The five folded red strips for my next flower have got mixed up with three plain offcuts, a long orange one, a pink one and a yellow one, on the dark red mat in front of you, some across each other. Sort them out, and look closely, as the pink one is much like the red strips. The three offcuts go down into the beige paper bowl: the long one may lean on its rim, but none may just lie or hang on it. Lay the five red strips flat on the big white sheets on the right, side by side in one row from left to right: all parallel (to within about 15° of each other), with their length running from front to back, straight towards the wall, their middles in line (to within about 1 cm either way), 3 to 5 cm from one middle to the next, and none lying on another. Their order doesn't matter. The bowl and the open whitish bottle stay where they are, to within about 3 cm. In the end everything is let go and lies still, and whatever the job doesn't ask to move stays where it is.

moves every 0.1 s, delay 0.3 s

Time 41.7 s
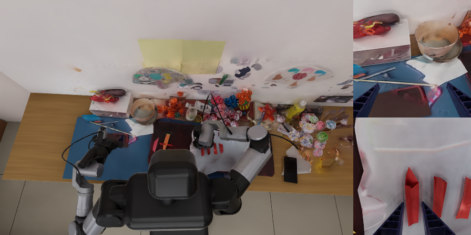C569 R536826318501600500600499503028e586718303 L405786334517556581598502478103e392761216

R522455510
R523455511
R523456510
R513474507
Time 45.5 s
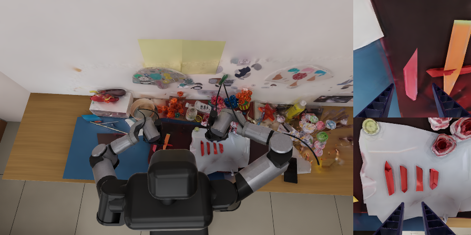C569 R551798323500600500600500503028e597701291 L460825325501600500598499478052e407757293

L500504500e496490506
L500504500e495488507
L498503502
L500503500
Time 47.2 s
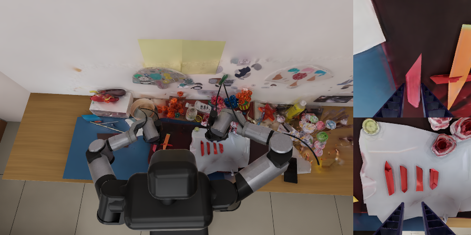C569 R551798323500600500600500503028e597701291 L459828326500600500598500479023e404750297

L498477508504495499493e490483505
L495468517509489498493e484478504
L496479513507494499490
L500493503
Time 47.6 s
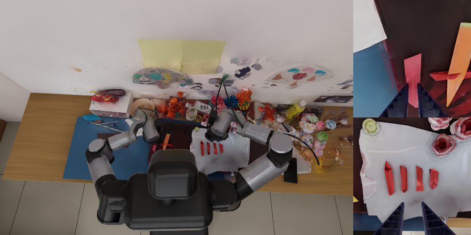C569 R551798323500600500600500503028e597701291 L459825326500600501598500481015e403749298

hold
hold
hold
L495493513502498499490
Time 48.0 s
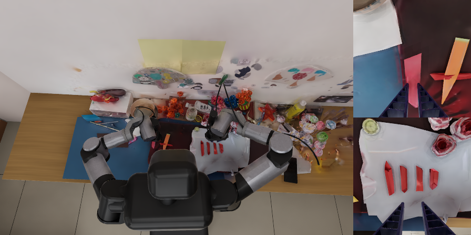C569 R551798323500600500600500503028e597701291 L458818330502600508599499489015e400744299

L490486526504495499490
L489484530505494499490
L490485528505494499490
L489485530505493499490
L489486529505493499490
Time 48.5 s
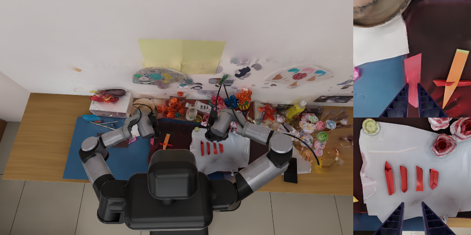C569 R551798323500600500600500503028e597701291 L456815336502599511600499493015e399742299

L488486530505493499490
L487487532505493499490e498488504
L488487531505493499490
L487489530505493499490
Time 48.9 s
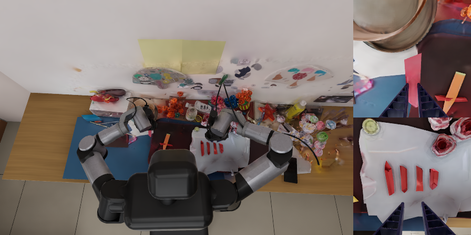C569 R551798323500600500600500503028e597701291 L452809348502598518600497502015e398739300

L487490532506492499490
L487491531506492499490
L488492531505493499490
L488494533505493499490
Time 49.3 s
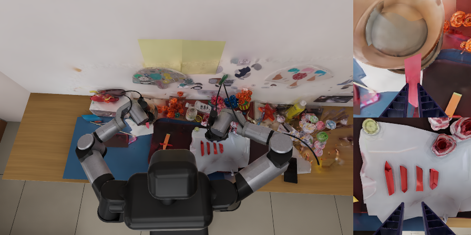C569 R551798323500600500600500503028e597701291 L447805361502597526599495511015e398735302

L489495530505493499490
L490497525505494499490
L491498524504494499490
L495514514502497499490
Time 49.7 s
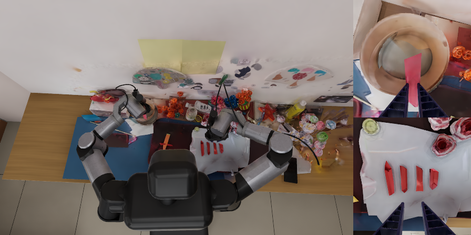C569 R551798323500600500600500503028e597701291 L442802372500595532598493520015e400734303

L500529505
L500526497
L500525498
L500529500
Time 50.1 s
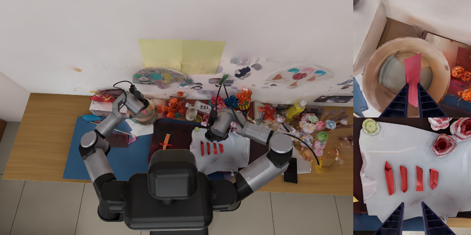C569 R551798323500600500600500503028e597701291 L439804382499592538596490526015e403735304

L500534497
L500530498
L500517499500499500514
L500507499499499500513
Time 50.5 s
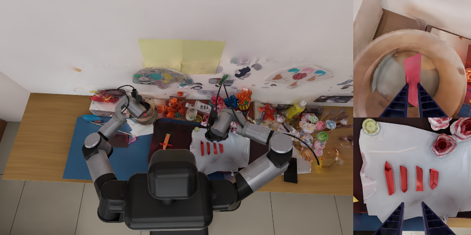C569 R551798323500600500600500503028e597701291 L439815381499593538596490526015e404740303

L500501500500500500510
hold
hold
hold
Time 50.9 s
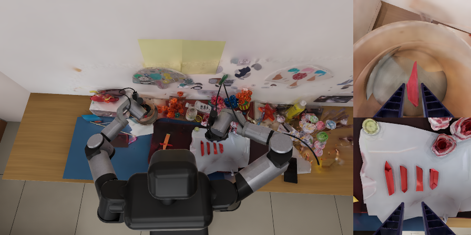C569 R551798323500600500600500503028e597701291 L439821381499593537596490527026e406742303

L500485500
L500469500
L502459502
L503459501
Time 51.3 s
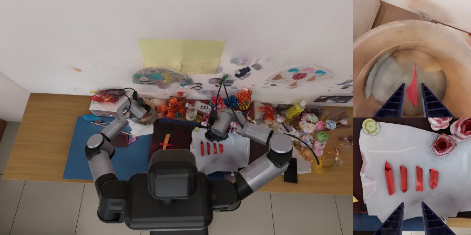C569 R551798323500600500600500503028e597701291 L439821381499593537596490527026e406742303

L510455491496496499522
L518450482491491498522
L515467489494495498513
L507488499
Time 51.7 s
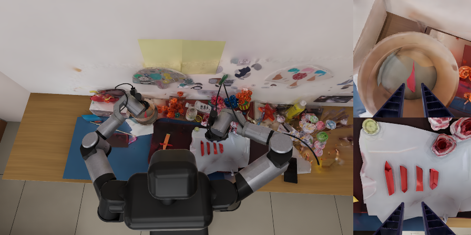C569 R551798323500600500600500503028e597701291 L439806380498593536595491529031e403736304

hold
L502501499
L502500499
hold
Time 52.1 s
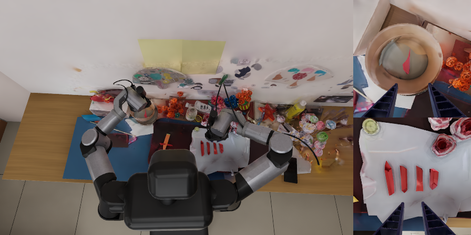C569 R551798323500600500600500503028e597701291 L443795376497596529593492535048e405730307

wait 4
L503502498e501501500
L512506495499498499500e504502501
L524512489498497498500e508504503
L536516482497497497500e512506504
L544519475496497497500e515507505
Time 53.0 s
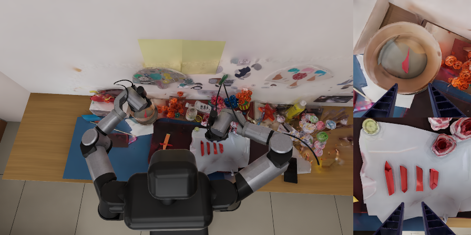C569 R551798323500600500600500503028e597701291 L444796375498596529593491536048e406731307

L550522469495496497500e519508505
L554524462494496497500e521509505
L555525455494495497500e522509504
L553525449493495497500e523509503
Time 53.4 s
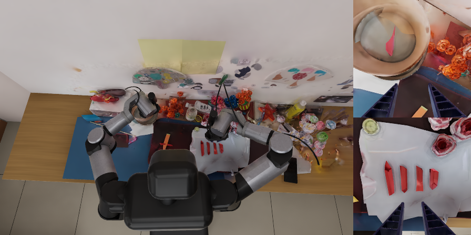C569 R551798323500600500600500503028e597701291 L459803367500597524590490542048e411733308

L550525444493495498500e524509503
L545523442493495500500e525509502
L539521441493495500500e525508501
L532518443493495501500e522507500
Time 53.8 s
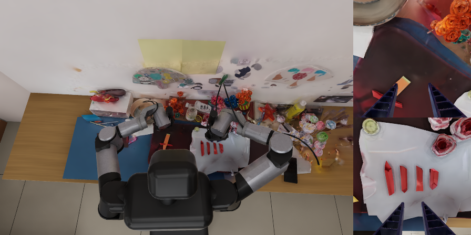C569 R551798323500600500600500503028e597701291 L481813347502599514585491551048e421737310

L525516447494496502500e521506500
L519513452495496502500e518505499
L513510460496497502500e513504499
L508507470497498501500e510503499
